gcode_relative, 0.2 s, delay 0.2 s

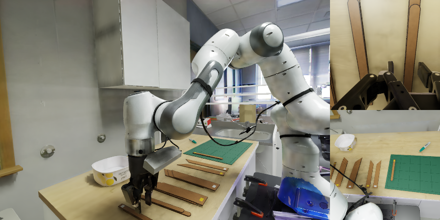R 397 465 36, -1 0 -100, -2 100 0, 39. Camera 49 797 362, 60 -80 -7, -80 -60 -4

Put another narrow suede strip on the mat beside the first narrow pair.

G91 G1 X-0.3 Y-0.4 Z-0.3
